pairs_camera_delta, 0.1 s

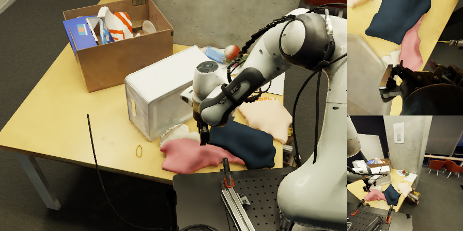R 107 80 1276, 0 68 73, 8 73 -68, 88. Camera 1153, 0 -67 -74

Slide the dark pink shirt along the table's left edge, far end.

position x=+0 y=+2 z=+2 rotation rx=+0.0 ry=+0.1 rz=+0.1
